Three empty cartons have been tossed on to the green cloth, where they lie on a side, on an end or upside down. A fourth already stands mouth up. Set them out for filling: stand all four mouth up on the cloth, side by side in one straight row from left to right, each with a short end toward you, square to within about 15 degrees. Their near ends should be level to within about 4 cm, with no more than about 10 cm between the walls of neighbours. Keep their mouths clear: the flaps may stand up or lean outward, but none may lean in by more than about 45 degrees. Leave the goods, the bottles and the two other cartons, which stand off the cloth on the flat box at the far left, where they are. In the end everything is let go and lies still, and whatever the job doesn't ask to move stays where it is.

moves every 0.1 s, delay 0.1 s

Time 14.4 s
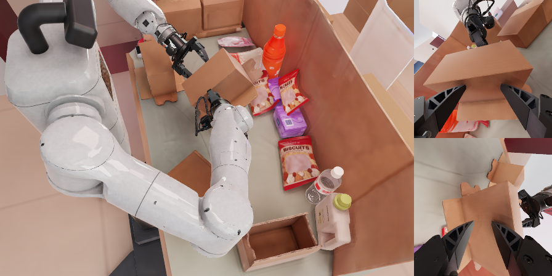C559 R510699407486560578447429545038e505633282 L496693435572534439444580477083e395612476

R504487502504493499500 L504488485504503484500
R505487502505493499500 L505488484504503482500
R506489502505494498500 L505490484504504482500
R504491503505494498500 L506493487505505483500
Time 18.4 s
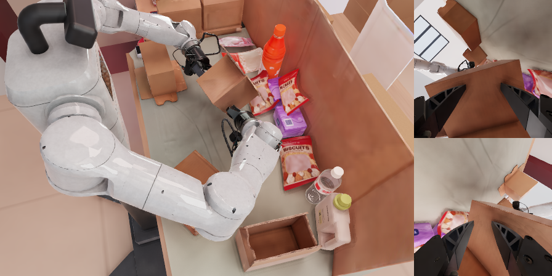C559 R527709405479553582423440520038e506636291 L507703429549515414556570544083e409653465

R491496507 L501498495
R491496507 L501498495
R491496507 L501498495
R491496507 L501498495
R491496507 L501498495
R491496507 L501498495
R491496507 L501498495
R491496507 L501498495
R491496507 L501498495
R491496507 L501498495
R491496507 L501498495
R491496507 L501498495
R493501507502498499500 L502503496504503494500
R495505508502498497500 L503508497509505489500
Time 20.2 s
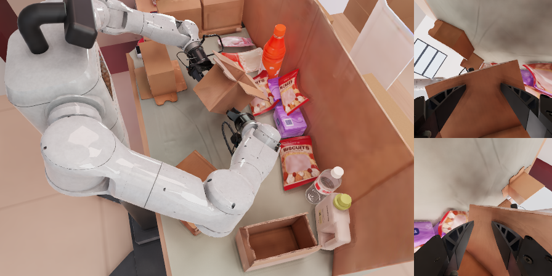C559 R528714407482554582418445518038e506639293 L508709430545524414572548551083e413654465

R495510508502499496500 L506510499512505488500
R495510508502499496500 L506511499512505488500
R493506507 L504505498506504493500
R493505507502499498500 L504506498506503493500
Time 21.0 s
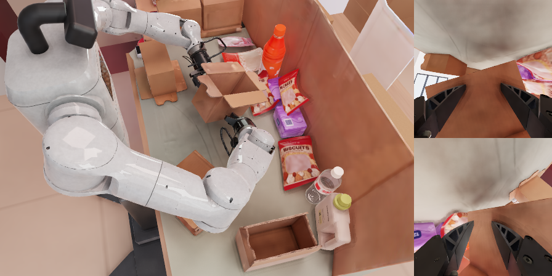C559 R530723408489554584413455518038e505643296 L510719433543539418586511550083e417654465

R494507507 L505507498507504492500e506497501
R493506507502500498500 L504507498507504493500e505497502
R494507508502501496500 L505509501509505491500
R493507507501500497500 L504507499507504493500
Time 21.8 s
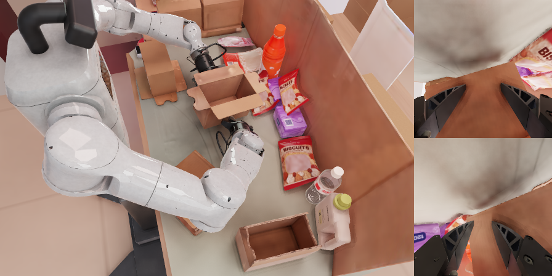C559 R530730410499554584410464523038e503647298 L512727436543549424590484540083e420654464

R494508507501503496500 L507509500508505492500
R492507506501502496500 L505509499507505493500
R492508506501502497500 L505509498505505495500
R492510506501502498500 L505511498504504496500
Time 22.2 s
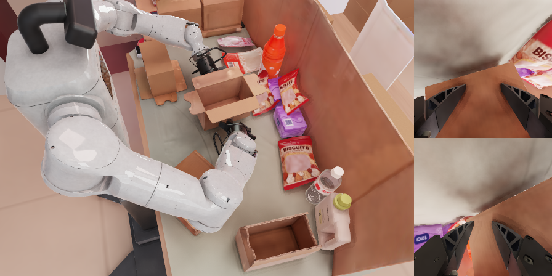C559 R530734410507554584409469527038e502650298 L514732437543553427590472532083e422655463

R493512506500502498500 L505513498504504496500
R495506505 L504506496502502497500
R495503505 L503503495
R495503505 L503503495e507498499
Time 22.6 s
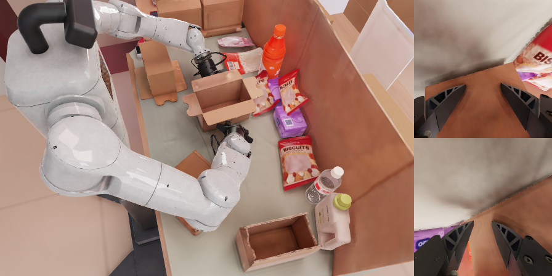C559 R529738410511554583409472530038e501652299 L514736438542556428590468529083e425656462

R494503505 L502503495e507498500
R494500505 L502499495
R496497500 L502497495
R497496494 L502497495
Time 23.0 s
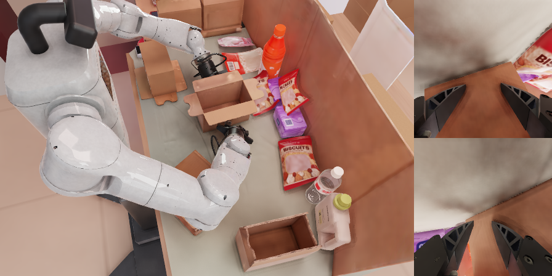C559 R529739410511554583409471530038e501652299 L514737438542556428591468528083e426655462

R499496489 L502497496
R501495488 L502498498
R502495488
R501494490
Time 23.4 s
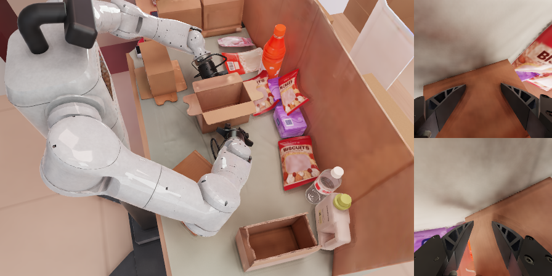C559 R529737406509554584409471529039e501651295 L515736437542555428590468528083e426655462

R501495492
R501495493
R500495493
R500495494
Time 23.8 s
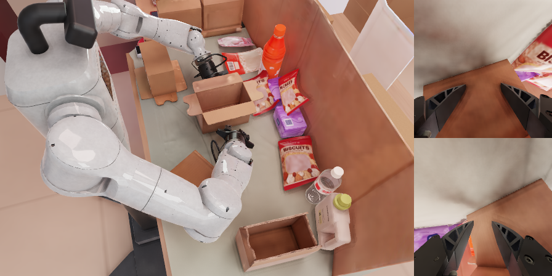C559 R529735403509553584409471529039e501649292 L515736437542555428590468528083e426655462

R500495495 Le503495503
R500495495 Le503495503
R500496495 L499500502
R501497496
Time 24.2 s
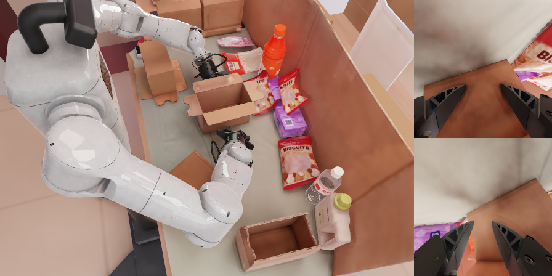C559 R528733401509553584409471529039e501647290 L515736437542554428590467528083e426654463

R501497497
R500497497
R500497497
R500498497
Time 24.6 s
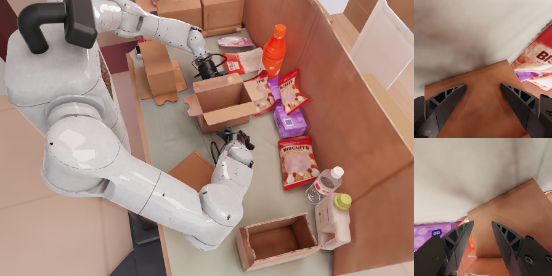C559 R528732400509553584409471529039e501646288 L515736437542555428590468528083e426654463

R501498497
R500498497
R500498498
R500498498
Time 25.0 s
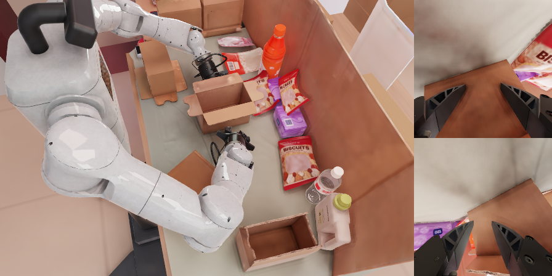C559 R528731399509553584409471529039e501646287 L515736437542555428590468528083e426654463

R501498498
R501498497
R500498498
R500498498
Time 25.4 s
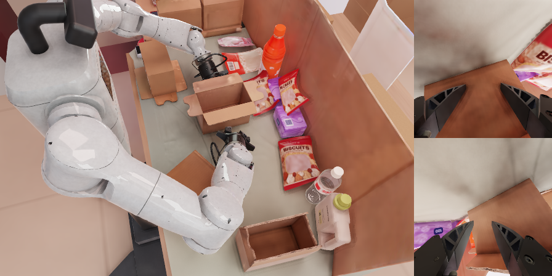C559 R528731398509553584409471529039e501645286 L515736437542555428590468528083e426654463

R500498498
R501498497
R501498497
R501499498
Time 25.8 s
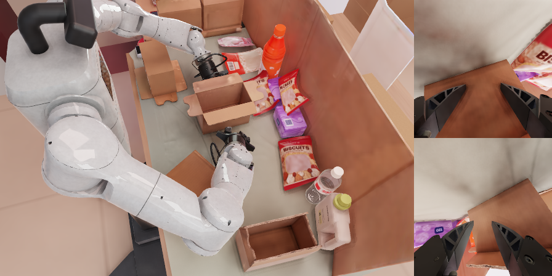C559 R528730397509553584409471529039e501645285 L515736437542555428590468528083e426654463

hold
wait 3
R501497496e500498496
R502489486499501503500e498492485
R504477473498501508500e494485470
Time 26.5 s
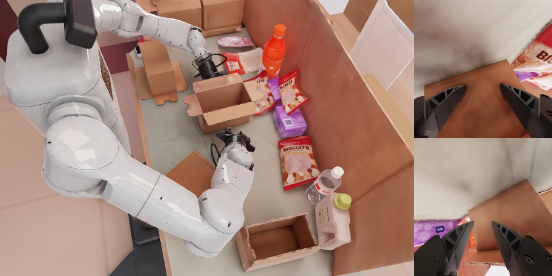C559 R528728393507555583410468529039e500641279 L515736437542555428590468528083e426654463

R505461462498501510500e489477458
R503448455499501511500e483471450
R496437452500501512500e475468447
R489430451500500511500e467468447
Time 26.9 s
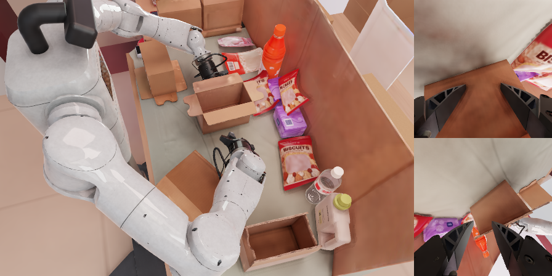C559 R527711377498558581416455531039e494633265 L515736437542555428590468528083e426654463

R481428454501499510500e461469451
R476433459501498508500e459473459
R474443465500498507500e461478468
R477456474500498505500e468483477
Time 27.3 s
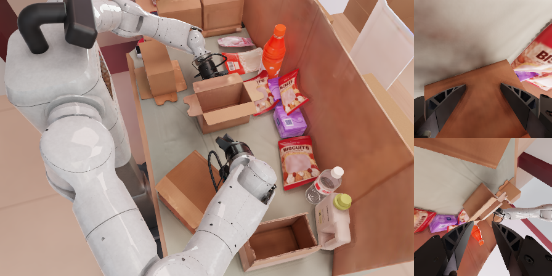C559 R516683359487558581422443528039e480622248 L515736437542555428590468528083e426654463

R485473485e479490487
R494488495e491496495
R498496500
hold
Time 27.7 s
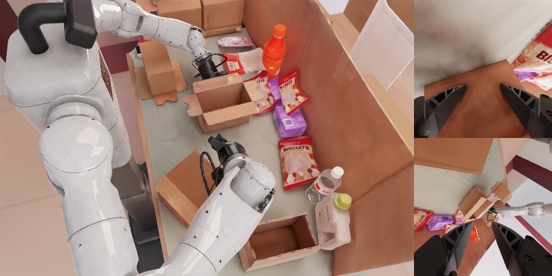C559 R513678356486557581423443527039e474619244 L515736437542555428590468528083e426654463

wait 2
R502501496500501501500e498499499
R504506486499504502500e492497496
R507514472497508503500e483495491
R508520458496511504500e474493488
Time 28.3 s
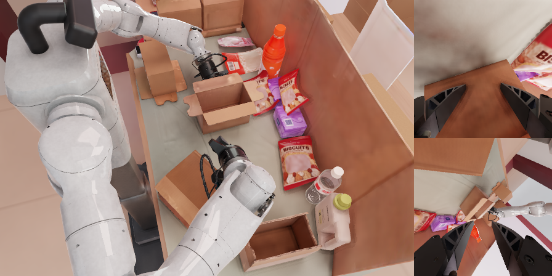C559 R515681349490559580426441534039e468618241 L515736437542555428590468528083e426654463

R507525446496515505500e466491486
R504528435496518506500e457491485
R497530428497521508500e449493487
R490531425499524509500e442496490
